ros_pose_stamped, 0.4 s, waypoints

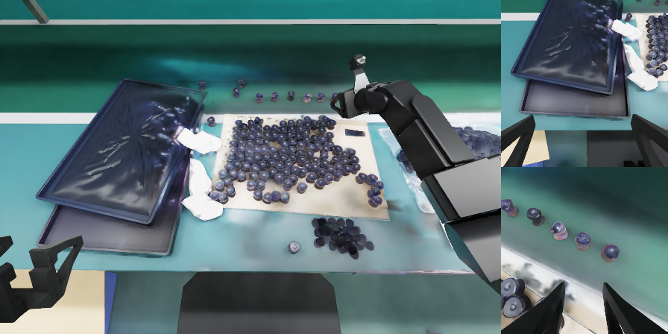R 694 -228 55, 64 28 -72, 41 -91 0, 39. L 277 323 200, 71 0 -70, 0 -100 0, 99. Base. Camera 218 25 522, 49 1 -87, 0 -100 -1
right_pose: {position: {x: 0.6937, y: -0.2283, z: 0.0554}, orientation: {x: -0.907, y: -0.192, z: -0.367, w: 0.078}}
right_gripper: {position: 0.0394}
left_pose: {position: {x: 0.2769, y: 0.3226, z: 0.1997}, orientation: {x: -0.923, y: -0.001, z: -0.384, w: 0.001}}
left_gripper: {position: 0.0994}
base: {forward: 0.0000, left: 0.0000, turn_left: 0.000}

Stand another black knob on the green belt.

right_pose: {position: {x: 0.6503, y: -0.2217, z: 0.0584}, orientation: {x: -0.899, y: -0.213, z: -0.372, w: 0.089}}
right_gripper: {position: 0.0399}
left_pose: {position: {x: 0.2771, y: 0.3227, z: 0.1999}, orientation: {x: -0.923, y: -0.001, z: -0.385, w: 0.001}}
left_gripper: {position: 0.0993}
